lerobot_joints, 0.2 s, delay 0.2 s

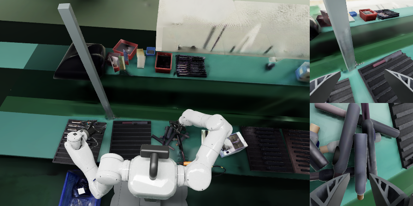R joints 11 -60 -61 -84 -4 -26 14, 432 -138 88, 1 35 -94, 28 90 34, 34. L joints 103 -74 -140 -112 15 37 -82, 363 412 235, 76 -31 -57, -37 -93 1, 90. Camera -154 2 1423, 52 2 -85, 7 -100 2
{"right_j1.pos": 11.0, "right_j2.pos": -60.4, "right_j3.pos": -61.0, "right_j4.pos": -84.0, "right_j5.pos": -3.7, "right_j6.pos": -26.0, "right_j7.pos": 13.9, "right_grip.pos": 38, "left_j1.pos": 102.8, "left_j2.pos": -73.8, "left_j3.pos": -140.5, "left_j4.pos": -112.3, "left_j5.pos": 14.9, "left_j6.pos": 36.6, "left_j7.pos": -81.7, "left_grip.pos": 100}

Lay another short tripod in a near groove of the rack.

{"right_j1.pos": 9.7, "right_j2.pos": -61.1, "right_j3.pos": -60.8, "right_j4.pos": -83.4, "right_j5.pos": -4.1, "right_j6.pos": -24.9, "right_j7.pos": 13.3, "right_grip.pos": 38, "left_j1.pos": 102.8, "left_j2.pos": -73.8, "left_j3.pos": -140.5, "left_j4.pos": -112.3, "left_j5.pos": 14.9, "left_j6.pos": 36.6, "left_j7.pos": -81.7, "left_grip.pos": 100}
